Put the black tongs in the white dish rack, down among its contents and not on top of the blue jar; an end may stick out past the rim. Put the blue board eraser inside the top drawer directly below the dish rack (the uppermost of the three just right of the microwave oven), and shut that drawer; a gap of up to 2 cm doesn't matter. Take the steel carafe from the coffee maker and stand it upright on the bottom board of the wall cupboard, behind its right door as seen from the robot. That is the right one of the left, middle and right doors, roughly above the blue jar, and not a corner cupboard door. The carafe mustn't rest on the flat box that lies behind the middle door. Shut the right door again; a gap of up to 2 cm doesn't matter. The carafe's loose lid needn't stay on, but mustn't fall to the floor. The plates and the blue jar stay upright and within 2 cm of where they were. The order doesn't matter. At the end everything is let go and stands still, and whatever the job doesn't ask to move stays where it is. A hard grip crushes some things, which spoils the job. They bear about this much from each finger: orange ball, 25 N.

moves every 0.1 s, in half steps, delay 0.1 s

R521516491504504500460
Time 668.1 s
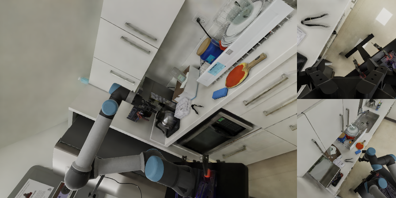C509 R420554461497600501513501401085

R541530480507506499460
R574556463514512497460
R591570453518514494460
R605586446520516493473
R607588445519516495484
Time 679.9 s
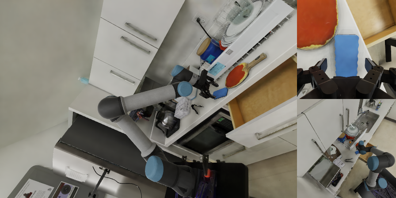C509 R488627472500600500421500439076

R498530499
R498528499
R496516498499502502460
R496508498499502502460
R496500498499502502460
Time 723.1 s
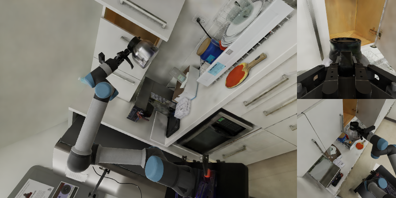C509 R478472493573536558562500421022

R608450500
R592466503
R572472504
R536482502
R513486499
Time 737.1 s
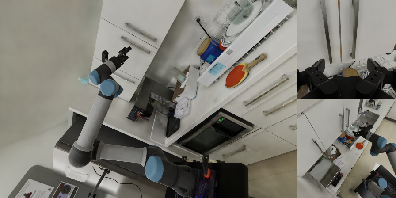C509 R477475500564531570573500432085

hold
hold
hold
hold
hold
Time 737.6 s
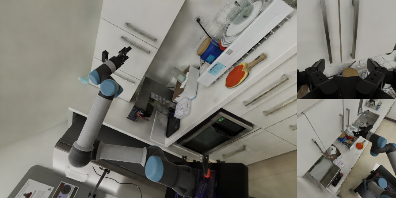C509 R477475500564531570573500432085

hold
hold
hold
hold
hold
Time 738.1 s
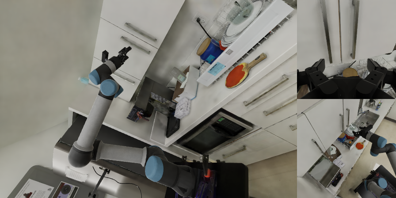C509 R477475500564531570573500432085

done
